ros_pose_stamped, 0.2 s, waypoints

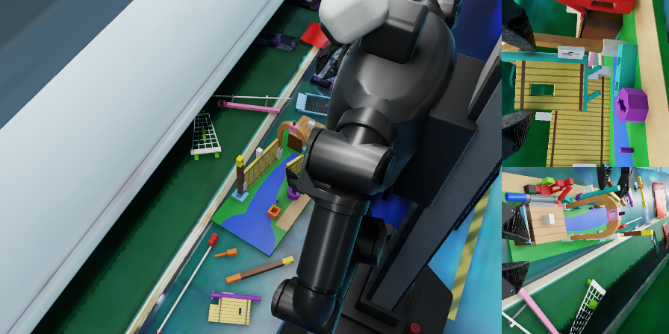R 234 -317 189, 26 78 -57, 95 -31 0, 22. L 176 -18 140, 85 -45 -27, 45 89 -5, 68. Camera -68 731 1265, 26 -50 -83, -89 -46 0
right_pose: {position: {x: 0.2341, y: -0.3174, z: 0.1891}, orientation: {x: -0.719, y: -0.520, z: -0.374, w: 0.271}}
right_gripper: {position: 0.0223}
left_pose: {position: {x: 0.1758, y: -0.0179, z: 0.1396}, orientation: {x: 0.172, y: 0.778, z: -0.159, w: 0.583}}
left_gripper: {position: 0.0682}

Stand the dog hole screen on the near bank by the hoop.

right_pose: {position: {x: 0.2339, y: -0.3173, z: 0.1892}, orientation: {x: -0.719, y: -0.519, z: -0.375, w: 0.271}}
right_gripper: {position: 0.0220}
left_pose: {position: {x: 0.1739, y: -0.0234, z: 0.1370}, orientation: {x: 0.180, y: 0.775, z: -0.156, w: 0.586}}
left_gripper: {position: 0.0566}
